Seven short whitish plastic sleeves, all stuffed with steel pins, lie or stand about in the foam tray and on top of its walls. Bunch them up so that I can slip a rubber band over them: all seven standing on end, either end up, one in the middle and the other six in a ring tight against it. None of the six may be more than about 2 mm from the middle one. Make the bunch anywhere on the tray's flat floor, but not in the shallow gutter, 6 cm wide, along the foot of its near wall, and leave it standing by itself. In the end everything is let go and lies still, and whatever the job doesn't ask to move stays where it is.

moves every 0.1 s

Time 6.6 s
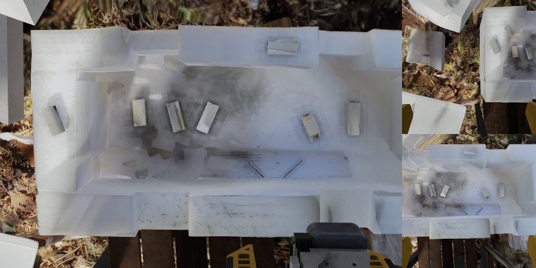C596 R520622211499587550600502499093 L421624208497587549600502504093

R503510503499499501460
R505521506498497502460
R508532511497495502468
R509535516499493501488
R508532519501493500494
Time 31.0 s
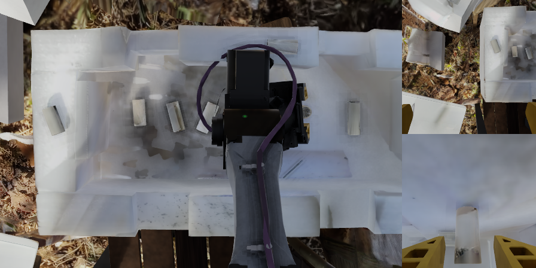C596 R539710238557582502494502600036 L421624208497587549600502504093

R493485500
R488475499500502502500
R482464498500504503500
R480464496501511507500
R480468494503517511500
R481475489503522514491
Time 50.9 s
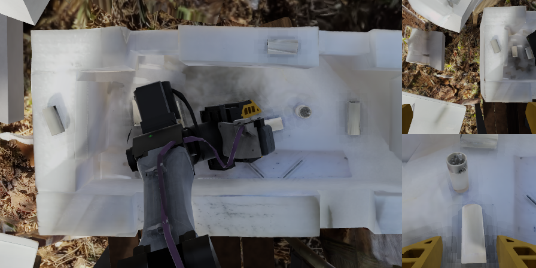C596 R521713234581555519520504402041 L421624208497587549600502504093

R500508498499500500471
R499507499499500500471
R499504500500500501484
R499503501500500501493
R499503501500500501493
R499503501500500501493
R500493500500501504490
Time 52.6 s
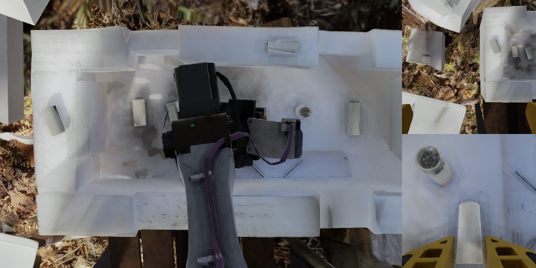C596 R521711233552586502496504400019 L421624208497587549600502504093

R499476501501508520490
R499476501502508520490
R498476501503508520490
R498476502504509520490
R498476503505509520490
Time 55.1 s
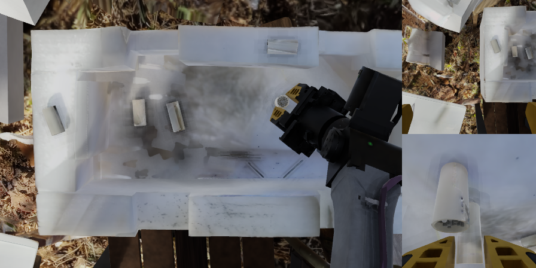C596 R526707245463588530436499423019 L421624208497587549600502504093

R505485509510503506490
R504489506508502505490
R502490504507501504490
R502494503506500504490
R501497501505500504490
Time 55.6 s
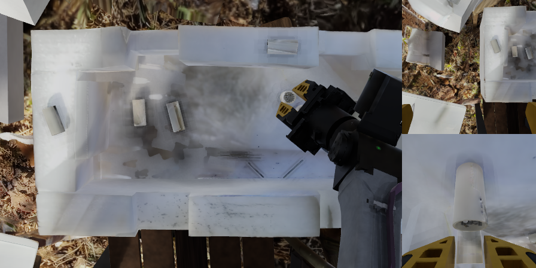C596 R528706247463586535434502425019 L421624208497587549600502504093

R501497501504500504490
R501500500504500504490
R500501499503499504490
R500499500504499504490
R499497500504499504490
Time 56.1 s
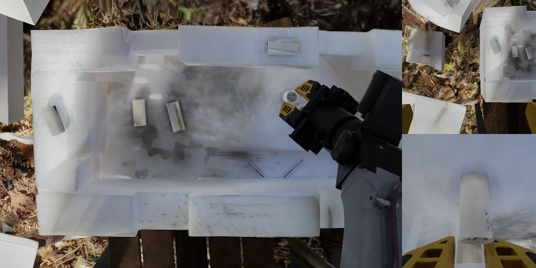C596 R530708247463586535433501426019 L421624208497587549600502504093

R498495500504499504490
R498494500504499504490
R498495500504499504490
R498495500504499504490
R498495500503499503490
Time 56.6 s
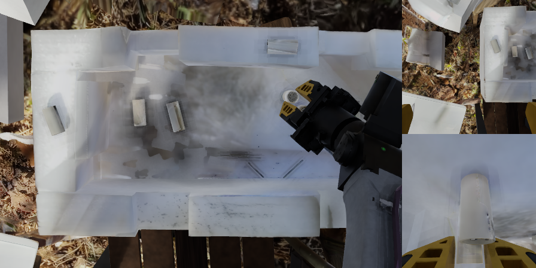C596 R530708247461584537433501426019 L421624208497587549600502504093

R498495500502498502490
R498496501
R499496501
R500497501
R501497501
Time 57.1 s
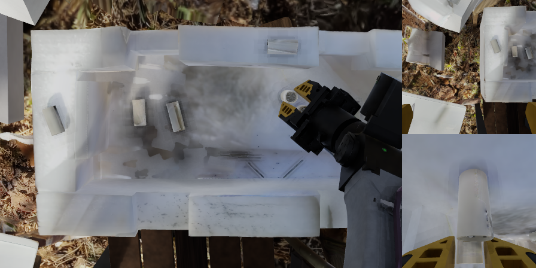C596 R529707247459583538434501425019 L421624208497587549600502504093

R501498501
R501498501
R501498501
R501498501
R501498501
R501498501
R501498501
R501498501
R501498501
R501498501
R501498501
R501498501
R501498500
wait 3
R500500498
R499501496
R500503496
R499505496
R499505496
R499505496
R499505496500501499519
R499505496500500499519
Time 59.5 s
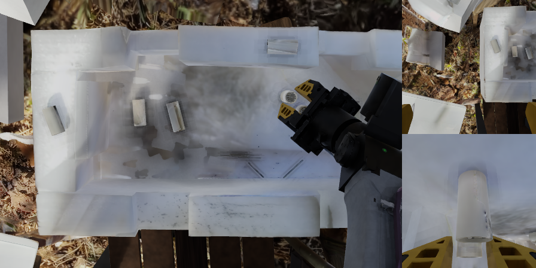C596 R529708246458583537434501425030 L421624208497587549600502504093

R500504497501500499514
hold
hold
R501498501
R502493500
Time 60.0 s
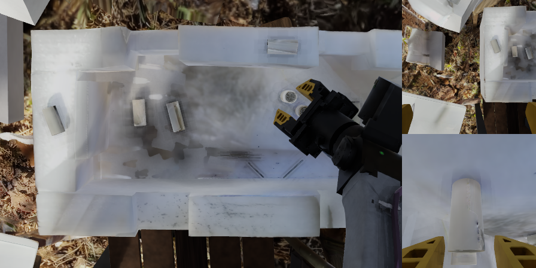C596 R529708246459583538434501425037 L421624208497587549600502504093

R503489498
R504483496
R505480494
R500478490496495499505
R494477488494490498505
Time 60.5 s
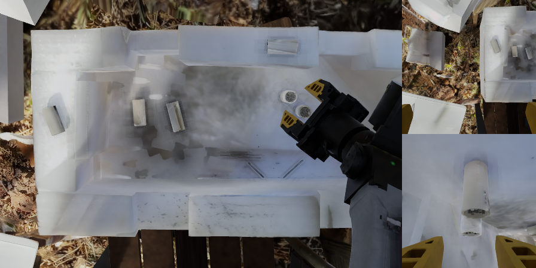C596 R531701245460583540435505424040 L421624208497587549600502504093

R488482489492483496500
R483487488491478494500
R478493486490475492500
R473498484489473492500
R474501483488473491500
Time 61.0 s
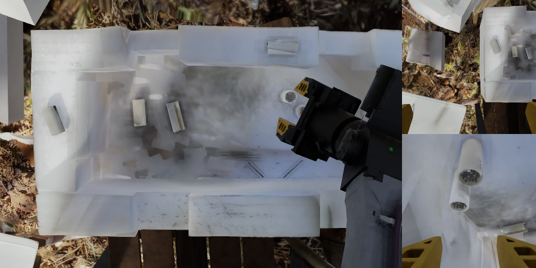C596 R526696244461588526457508410041 L421624208497587549600502504093

R478502483489473491500
R480505483490473490500
R480508481490473490500
R480509481490473489500
R481507483491473489500
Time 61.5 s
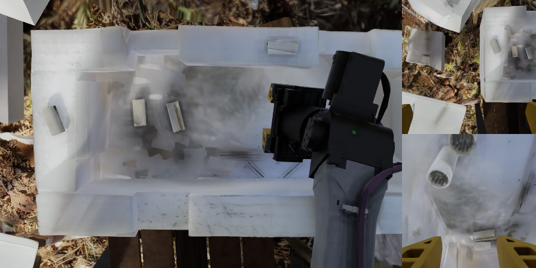C596 R518696240468594512488508401041 L421624208497587549600502504093

R483506485493473488500
R484505486494473488500
R485505487495473488500
R485505487496472488500
R485504486497472488500
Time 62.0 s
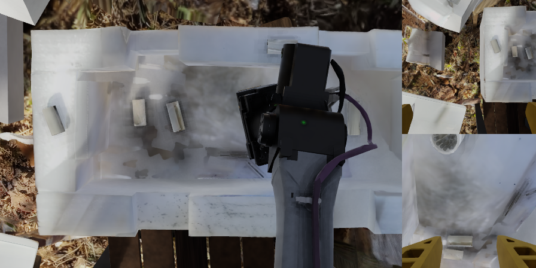C596 R511697237479598503522508403041 L421624208497587549600502504093

R485504484497473488500
R485504484499473488500
R486503488501473488500
R487503491503472488500
R487502495504472488500
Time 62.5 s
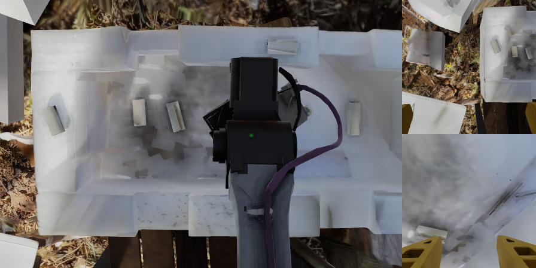C596 R504699231490600500553505416041 L421624208497587549600502504093

R487502496505472489500
R487502498506472489500
R487503499506472490500
R487503502507472490500
R487503504508472491500
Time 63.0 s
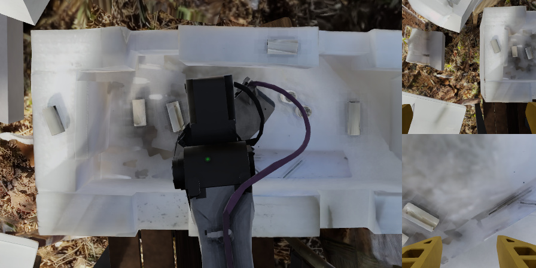C596 R499700229498600505577505436041 L421624208497587549600502504093

R487503506508472491500
R486504508509473492500
R486505510510472493500
R485507511510472493500
R484507512511472494500
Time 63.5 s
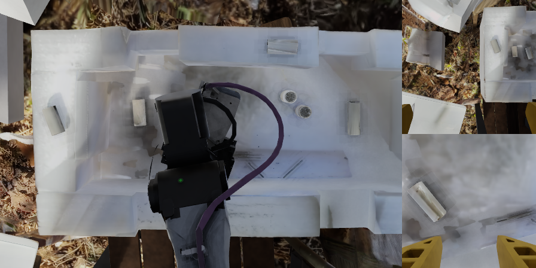C596 R493702228500599514594505465041 L421624208497587549600502504093

R483508515512472495500
R482509516512472496500
R487505515510479497500
R487505515509481498500
R487506514508482498500
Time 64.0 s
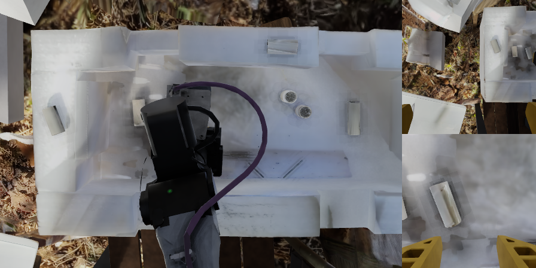C596 R488705231497597525600504496041 L421624208497587549600502504093

R486508512507482499500
R487508509505485499500
R487509507504487500500
R487511506504487500500
R486513505503487501500
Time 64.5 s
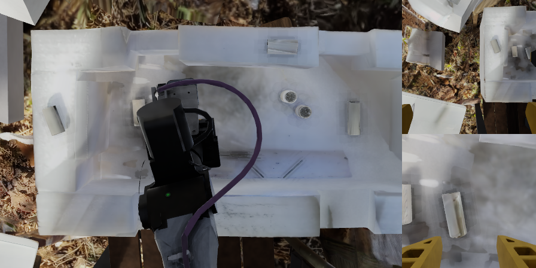C596 R487706234495595531599502511041 L421624208497587549600502504093

R485513505503487501500
R486513506503488501500
R488514503501490501500
R490514501500493501500
R491514500499495501500
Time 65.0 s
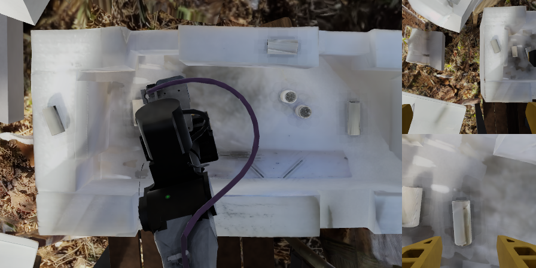C596 R484706236491593534598502520041 L421624208497587549600502504093

R492515498498497500500
R493514498498497500500
R493515498497497500500
R495513498498498500500
R497508499
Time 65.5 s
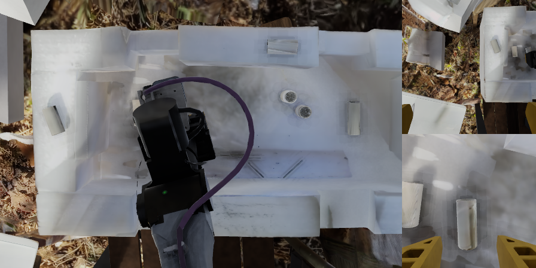C596 R483710235490594532597502523041 L421624208497587549600502504093

R498501501
R499499501
hold
hold
hold
R500508501
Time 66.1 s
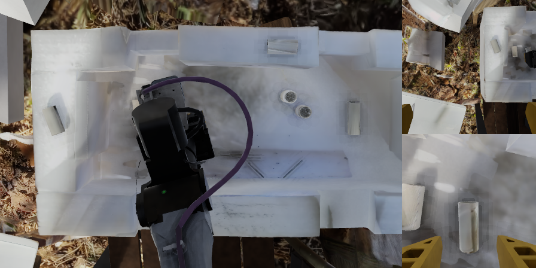C596 R483710235490594533597503523041 L421624208497587549600502504093

R499515503
R499520504
R499520504
R499511504
R499504504
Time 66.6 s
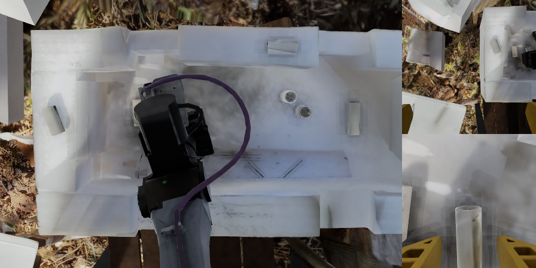C596 R483716235490594531597502523041 L421624208497587549600502504093

R499501504
R500502502
R500502501
R500503500
R500504499
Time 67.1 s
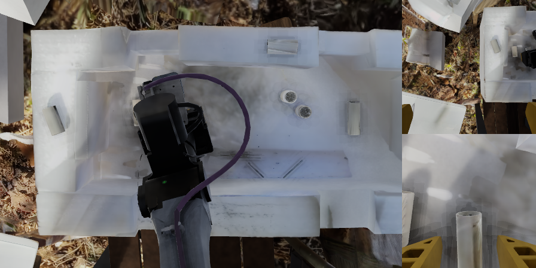C596 R482716237490594533597503523041 L421624208497587549600502504093

R500504499
R500503499499500500470
R501501499499500500470
R500500500499500500484
R501500500500500500493
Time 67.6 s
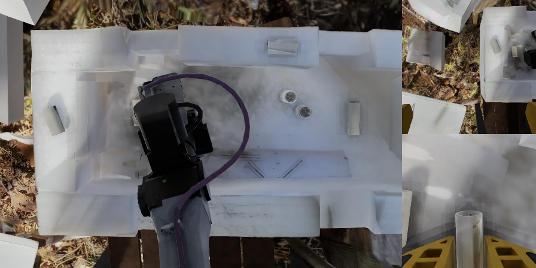C596 R482717236490594533597503523020 L421624208497587549600502504093

R501500500500500500493
R501500500500500500493
R501496500500508500490
R501493501500515500490
R501494501500523500490
R502494501500527500490
R503495501500530500490
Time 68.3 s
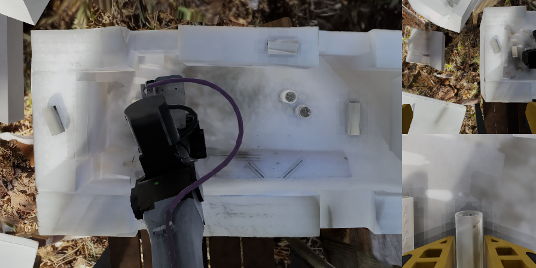C596 R481717236493594533600505507020 L421624208497587549600502504093

R506495502500532499490
R507495503500533498490
R508495504500533498490
R508495503500533497490
R509495502500533497490
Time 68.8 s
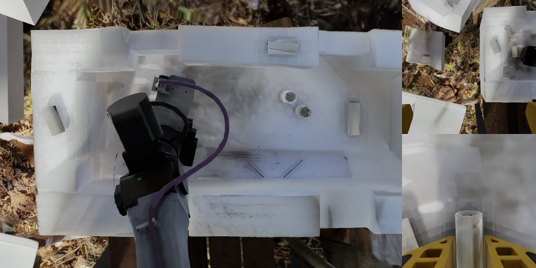C596 R480717237503594533596506474020 L421624208497587549600502504093

R509495501500533497490
R510495499500533496490
R510495499500533496490
R509495499500533496490
R510495498500533496490
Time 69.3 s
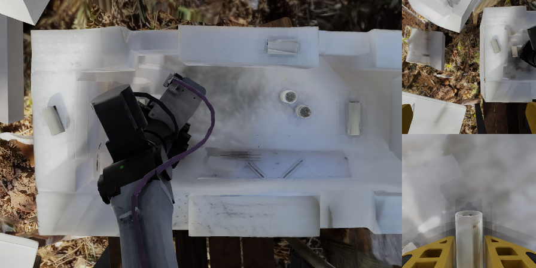C596 R480717238512595530584507445020 L421624208497587549600502504093

R511495497499533495490
R511495495499533495490
R511495494498533495490
R512495493498532495490
R512495492498532494490
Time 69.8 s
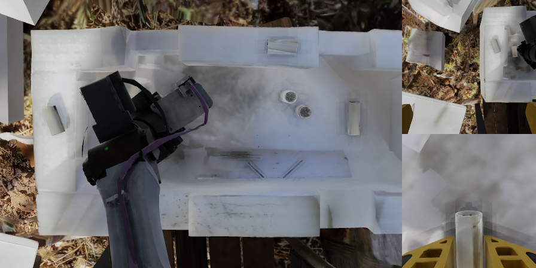C596 R480716240521595523556508418020 L421624208497587549600502504093

R512496491498532494490
R512497490497532494490
R512498489496531494490
R512500488496530494490
R513500486495522493490
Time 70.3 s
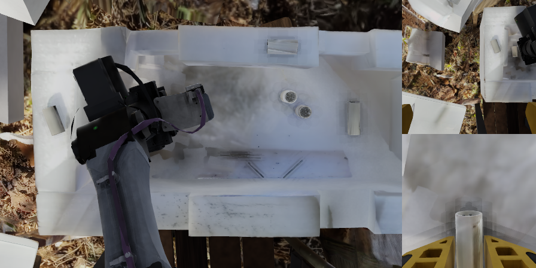C596 R479716242526595516526509404020 L421624208497587549600502504093

R513500485495514493490
R513500484494508493490
R513500484494506493490
R513500485493504493490
R513500485493504493490
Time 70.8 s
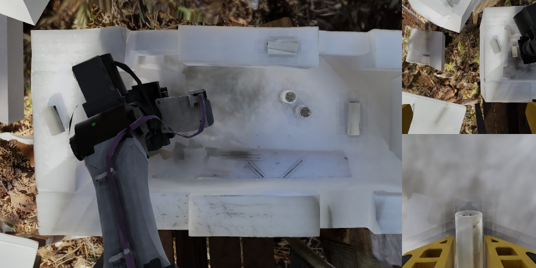C596 R480716241528595514518509402020 L421624208497587549600502504093

R512500486494503494521
R510500488495502495521
R508499491496501496515
R504498496
R502498500
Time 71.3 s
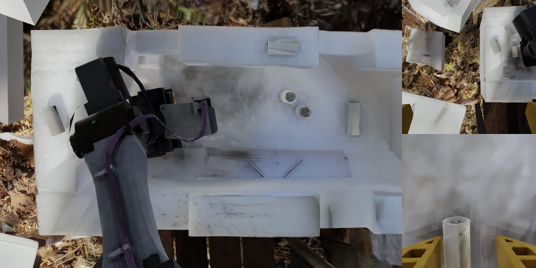C596 R483717237534594508516502401039 L421624208497587549600502504093

R500498502
R501497503501499508500
R501496504500499515500
R500495504499499522500
R498493507500499527500
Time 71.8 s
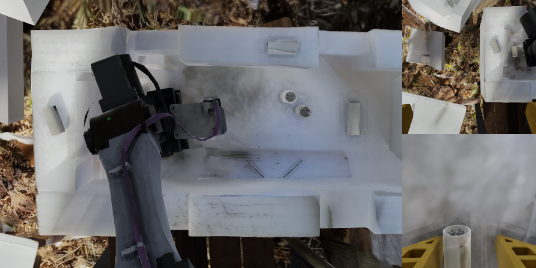C596 R485718236528596504514500401039 L421624208497587549600502504093

R495493507501498529500
R491493508502496530500
R488493508502496531500
R488493508503496531500
R489495508503496530500
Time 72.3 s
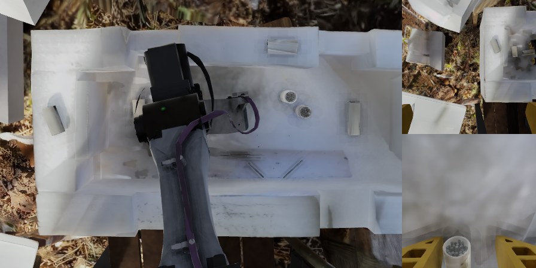C596 R486717236496600497511497401039 L421624208497587549600502504093

R489496508503496529500
R489496508504496522500
R488496507505495516500
R485497506505495512500
R485498506505495509500
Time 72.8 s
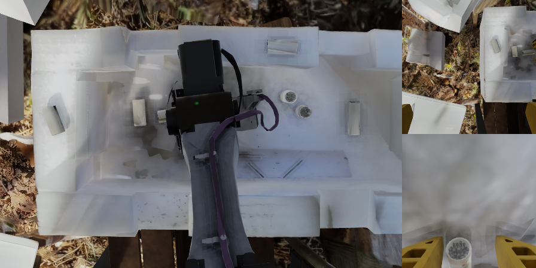C596 R487717237481598495511497401039 L421624208497587549600502504093

R487498507505496508500
R489498507505497507500
R490498506505497506500
R493498505504498504500
R496497504503499502500
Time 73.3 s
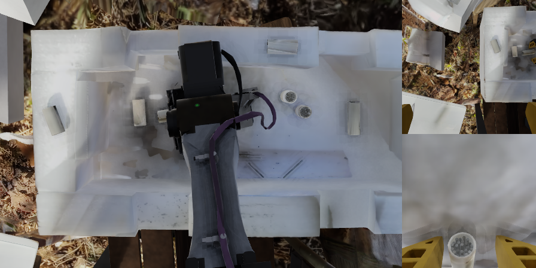C596 R484717237475597497514501401039 L421624208497587549600502504093

R498496504
R499497502
R499497501
R500497501
R500497501
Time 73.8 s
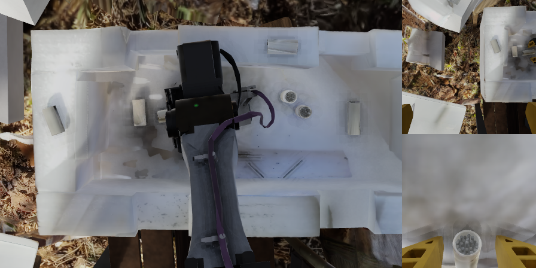C596 R483717238474597498515502401039 L421624208497587549600502504093

R501497501
R501497501
R501497501
R501497501
R501497501
R501497501
R501497501
R501497501
R501498500
R500498500
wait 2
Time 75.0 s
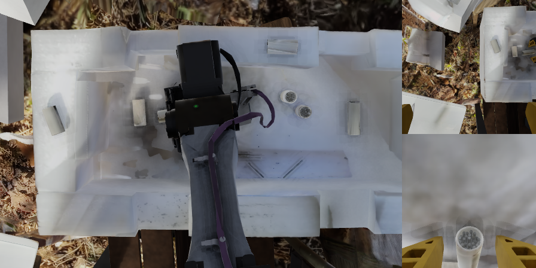C596 R483716238474597499515503401039 L421624208497587549600502504093

hold
R496501499
R491502499
R492502499
R494502499
R498502500
hold
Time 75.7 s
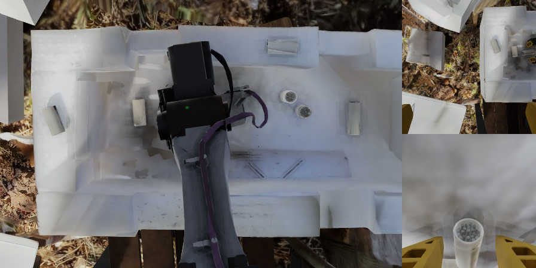C596 R481716238474597499516503401039 L421624208497587549600502504093

R501501501500501500473
R501502501500501500473
R501502500499501500485
R501502500500501500493
R501502500500500500493
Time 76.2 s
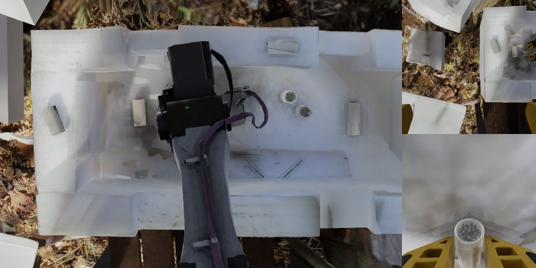C596 R481716238474597499515503401020 L421624208497587549600502504093

R501502500500500500493
R502491500500500499490
R504481500500500497490
R512474499501500489490
R520469499503500482490
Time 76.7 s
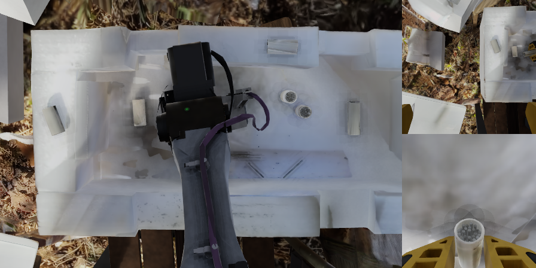C596 R483713237478598498515502401019 L421624208497587549600502504093

R525470499504500477490
R528474498504500474490
R530481495503501472490
R532485493502501471490
R533487492502501470490
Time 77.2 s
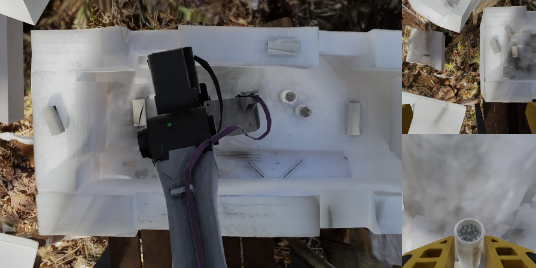C596 R490706238503600506516505401019 L421624208497587549600502504093

R534487490502501469490
R535488490502501469490
R535488491502501469490
R535488492502501468490
R535489492502501468490
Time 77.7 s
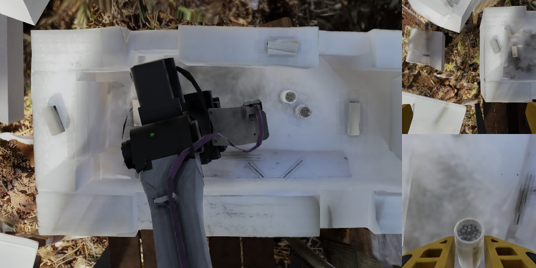C596 R502704237537592511516505401019 L421624208497587549600502504093

R534490492502501467490
R534492491502501467490
R534494491502501467490
R534498490501501466490
R534501491500501466490
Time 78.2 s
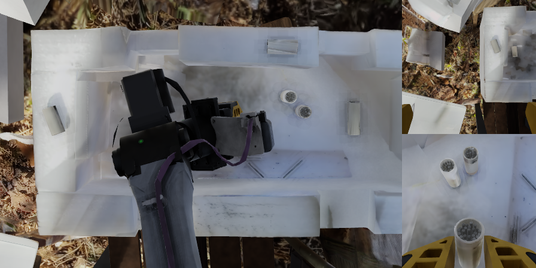C596 R512700236564575515516507401019 L421624208497587549600502504093

R534503491500501466490
R535503491500500465490
R537501491500500465490
R537501493501499466490
R536501493502498467490
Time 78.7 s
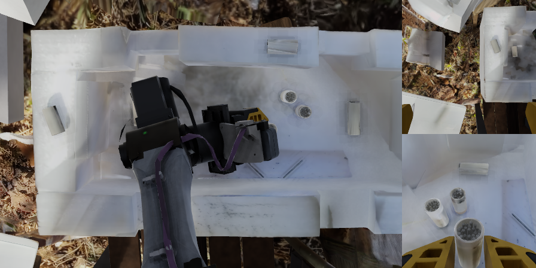C596 R524701234585550516516503401019 L421624208497587549600502504093

R533502494502497471490
R530502495502497474490
R525506499501497480490
R520509501500498485490
R515509501498498488490
